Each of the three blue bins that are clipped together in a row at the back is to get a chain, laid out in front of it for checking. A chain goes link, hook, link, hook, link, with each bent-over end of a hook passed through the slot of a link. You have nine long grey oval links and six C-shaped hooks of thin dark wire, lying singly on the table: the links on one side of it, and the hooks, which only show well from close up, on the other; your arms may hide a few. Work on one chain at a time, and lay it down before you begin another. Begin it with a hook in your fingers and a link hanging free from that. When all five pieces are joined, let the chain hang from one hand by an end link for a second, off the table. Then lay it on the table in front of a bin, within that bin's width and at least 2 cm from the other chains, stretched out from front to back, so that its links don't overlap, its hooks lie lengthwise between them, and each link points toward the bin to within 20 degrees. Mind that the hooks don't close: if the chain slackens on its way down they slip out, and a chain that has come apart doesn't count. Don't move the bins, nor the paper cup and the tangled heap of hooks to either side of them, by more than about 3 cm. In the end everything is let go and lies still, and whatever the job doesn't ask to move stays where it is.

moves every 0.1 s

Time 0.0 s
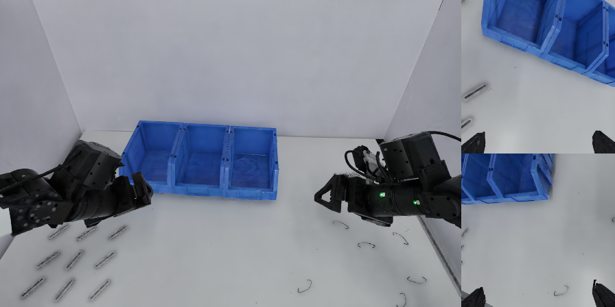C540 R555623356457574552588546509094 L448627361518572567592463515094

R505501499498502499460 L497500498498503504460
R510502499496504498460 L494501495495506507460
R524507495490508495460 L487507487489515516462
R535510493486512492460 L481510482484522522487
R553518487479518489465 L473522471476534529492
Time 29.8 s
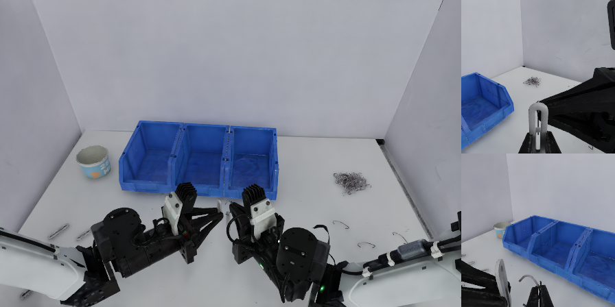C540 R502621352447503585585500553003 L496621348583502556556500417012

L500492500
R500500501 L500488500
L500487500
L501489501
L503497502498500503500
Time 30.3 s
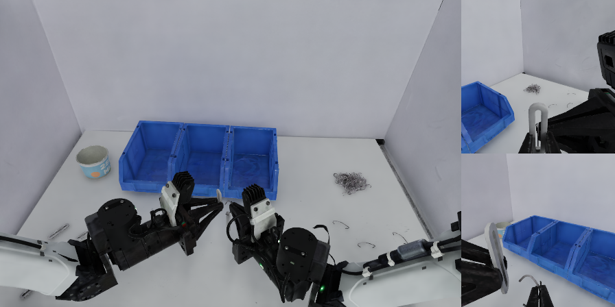C540 R502621352447503585585500553003 L496613348583499556556500417012

L504503503497500504500
L504509503497500504500
L503511502497500504500
L502510502498500503500
L502510502498500503500
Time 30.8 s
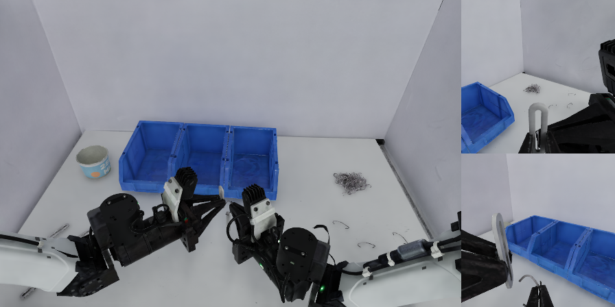C540 R502621352447503585585500553003 L497612348583500556556500417012

L502510501498500503500
L501510502498500503500
L501510502498500503500
L501510501
L501508501
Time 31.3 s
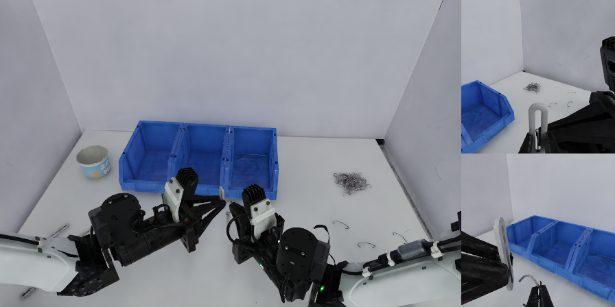C540 R502621352447503585585500553003 L497613348583502556556500417012

L501507501
L501505501
L501503500
hold
hold
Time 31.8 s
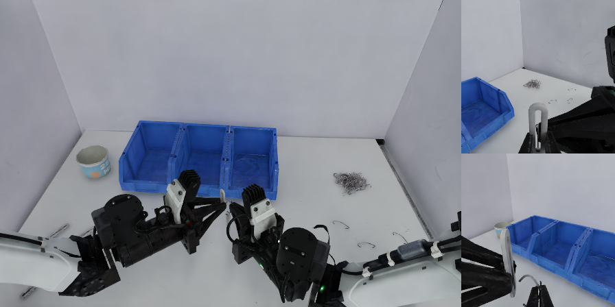C540 R502622352447503584585500553003 L497615348583504556556500417012

hold
hold
R499500500
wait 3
L500499501
L501499501
L502500502
L503500502
L502500502
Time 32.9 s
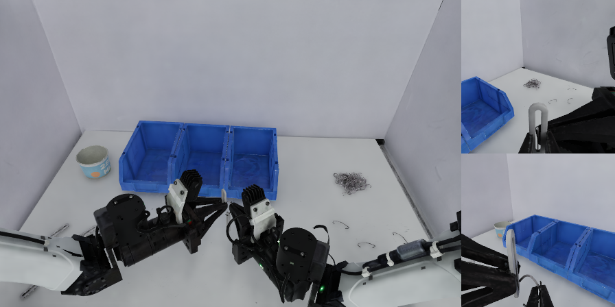C540 R502622352447503584585500553003 L498616349583504556556500417012

L502499501
L501498500
L501497500
L500497500
L500497500
L500497500
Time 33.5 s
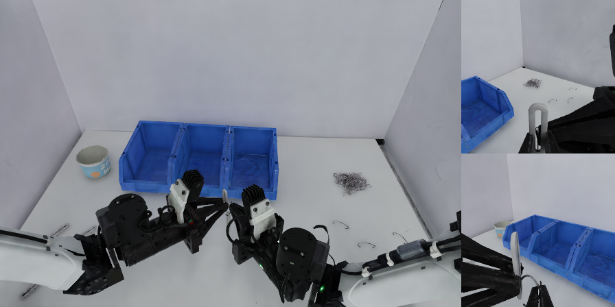C540 R502622352447503584585500553003 L498616349583504556556500417012

L500497500
L500498500
hold
hold
hold
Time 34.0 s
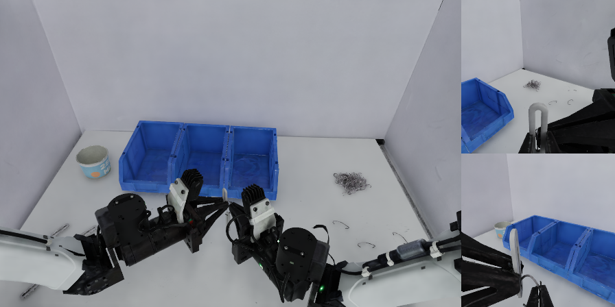C540 R502622352447503584585500553003 L498615349583503556556500417012

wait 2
L500499500
L500498500
L501497501
L502495501
L502496501
L503497501
L502499501
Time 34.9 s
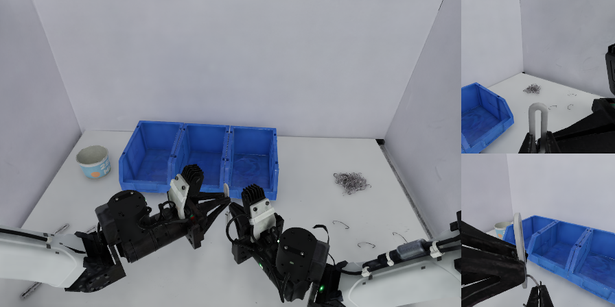C540 R501622352447503584585500553003 L499612350583501556556500417012

L502499501
hold
L501501500
hold
hold
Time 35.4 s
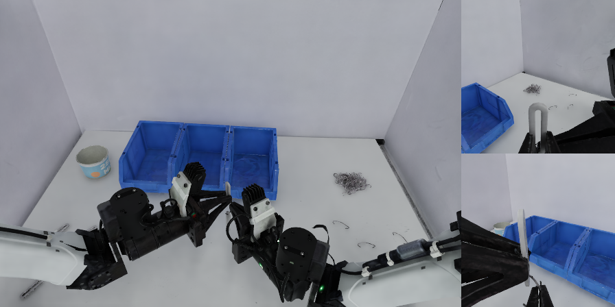C540 R502621353447503585585500553003 L500612350583501556556500417012

hold
hold
hold
hold
L498498499
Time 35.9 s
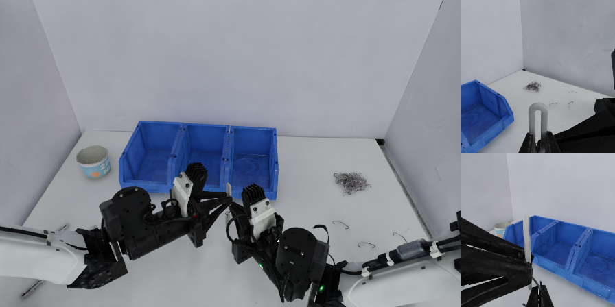C540 R501621352447503585585500553003 L500613350582504556556500417012

L498497499
L499496499
L500497499
hold
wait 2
R500500501500500500506
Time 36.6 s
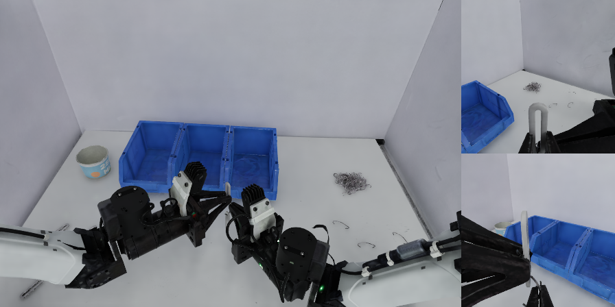C540 R501621352446503584584500554003 L500612350583504556556500417012

R500500501500500499506
R500500500500500499506
hold
hold
hold
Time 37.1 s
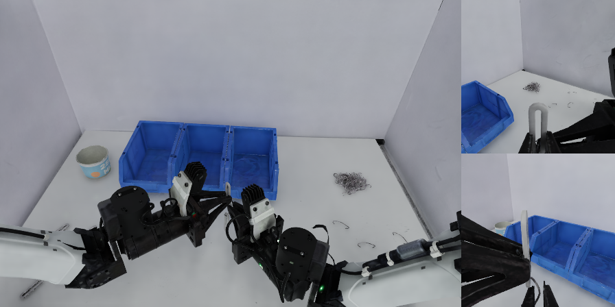C540 R501622352446503584584500554009 L500612350583504556556500417012

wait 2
R501499498 L500498500
R503499496 L500496500
R505499495 L500496500
R507499493 L500496500
R508499491 L500496500
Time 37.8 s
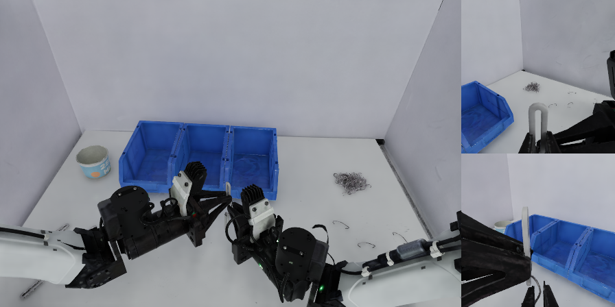C540 R501622352446504584584499554009 L500612350583503556556500417012

R510499489 L500497500
R515499486 L499497500
R520499484500501499500
R527502494500504494506
R533505504499506488506 L500502500
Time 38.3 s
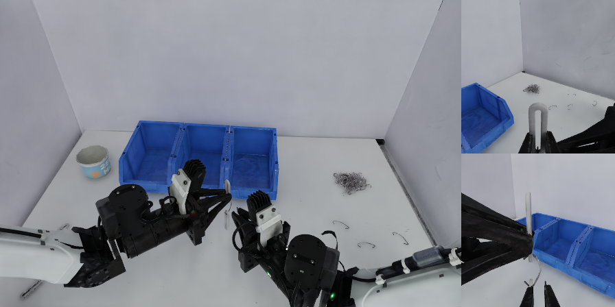C540 R504621348445505583583498555013 L500610350583503556556500417012

R542514529495510478500 L500503500
R551525548492512468500
R564535569486514459500
R566538577482512455500
R575541569475509455500
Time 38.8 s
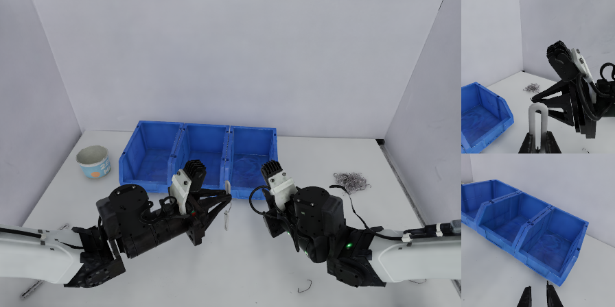C540 R524625372467529590587473541015 L500611350583503556556500417012

R584546560470507456500
R596558542462505459500
R603566528457504463500
R609566507452503470500
R610560493451503477500
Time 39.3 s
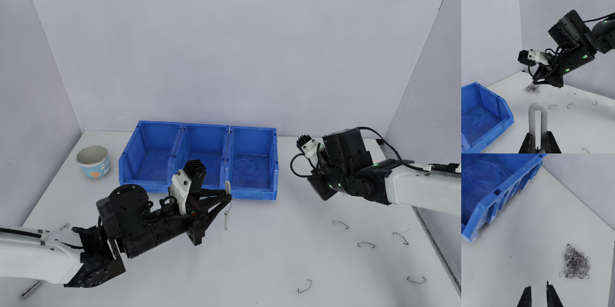C540 R562638393499569573579456543015 L500611350583503556556500417012

R609557475449503485500
R606554461449503492500
R597554447450503499500
R588552438452504505500
R567548438458503508500
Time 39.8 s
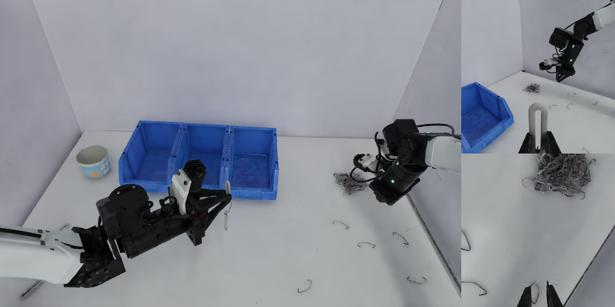C540 R605654386511596527582476551015 L500611350583503556556500417012

R550544442464502510500
R528536454474500510500
R514530465482499508500
R504520477489498506500
R499516484492498504500
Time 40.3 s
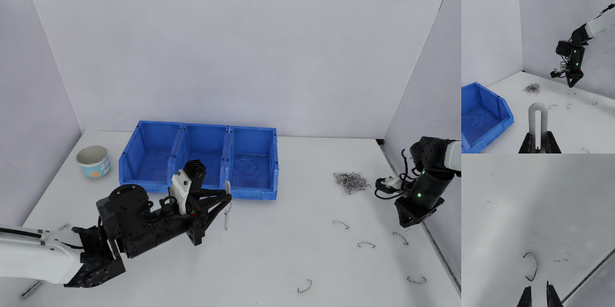C540 R616664375505600504585494552015 L500611350583503556556500417012

R498513485493498503500
R498512485494499503500
R499510486494500502500
R499509486494500502500
R499509485494500502500
R499509485494500502500
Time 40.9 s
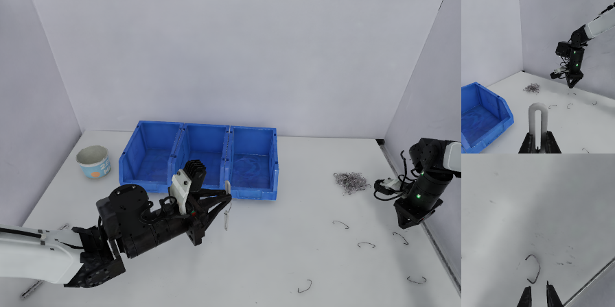C540 R616665375504600503584495554015 L500611350583503556556500417012

R500509486495500502500
R500508488495500501500
R500505491496500501500
R499502496
R499500498
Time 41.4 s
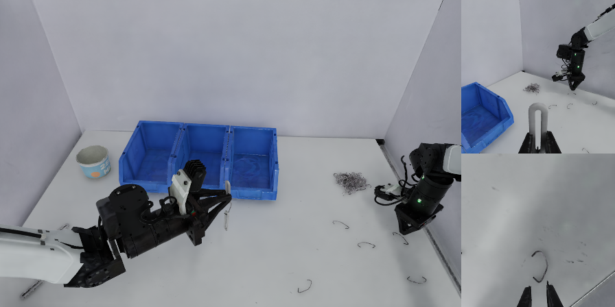C540 R616668372502600498584499554015 L500611350583503556556500417012

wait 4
R501501502
R501504502
R503509504
R505515506
R506517507
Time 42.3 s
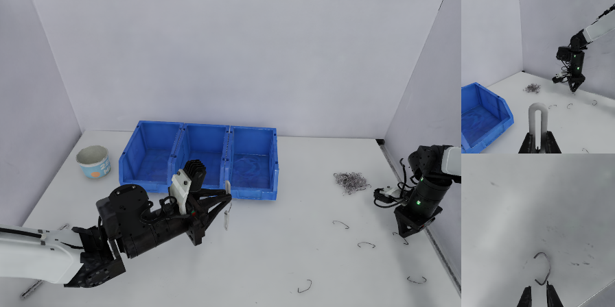C540 R616670371502600496584501554015 L500611350583503556556500417012

R507517508
R505512508503500499500
R504508508504500499500
R502505507504500499500
R502503507503500499500
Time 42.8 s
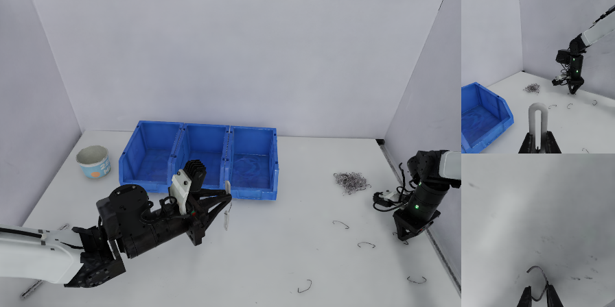C540 R617674372502600496584501554015 L500611350583503556556500417012

R502502506
R502501506
R502501506
R502501505
R502501504
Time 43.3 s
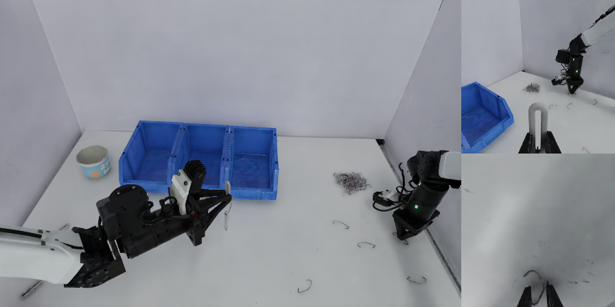C540 R617674373502600497584500554015 L500611350583503556556500417012

R501500502
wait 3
R501502500
R501504500
R501505500
R501507500
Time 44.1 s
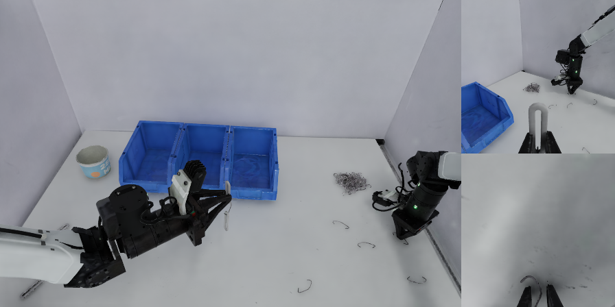C540 R617675374502600498584499554015 L500611350583503556556500417012

R501505500
R501504499
R501504499
R501504499
R501504499500500500491
R501504499500500500491
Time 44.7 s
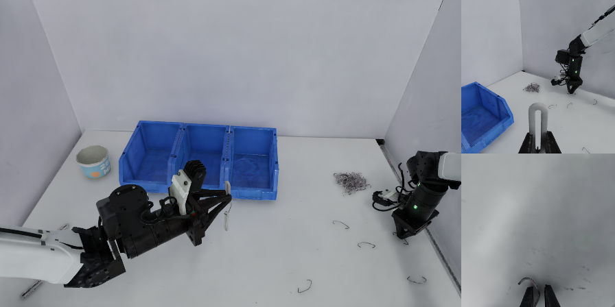C540 R618675374502600499584499554011 L500611350583503556556500417012

R500504498499500500495
R500504497
R500504497
R500504497
R500503497
R500504497
R500503498
R500504497
R500504497
R500504497
R500504497
R500504497
R500501497
R500499497
R496491500501499499500
R492484503503499499500
R479472511508497497500
R467459519514496495500
R447444529523494493500
